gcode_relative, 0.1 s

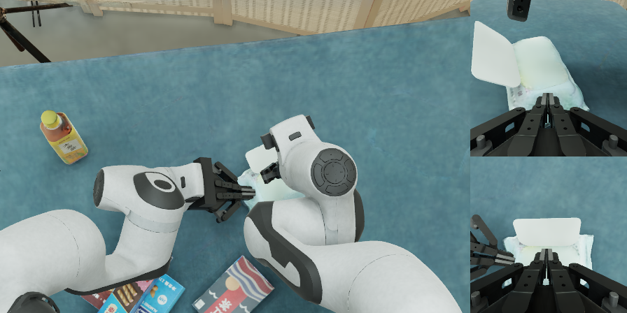R 557 -162 143, 32 11 -94, 31 -95 0, 1. L 526 -84 52, 0 -82 -57, -100 0 1, 2. Camera 241 -27 1341, 27 -3 -96, -12 -99 0

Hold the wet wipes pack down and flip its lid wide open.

T1 G91 G1 X0.0 Y0.0 Z0.0 A0.0 B0.0 C0.0 S0.3
T2 G91 G1 X0.0 Y0.0 Z0.0 A0.0 B0.0 C0.0 S0.0
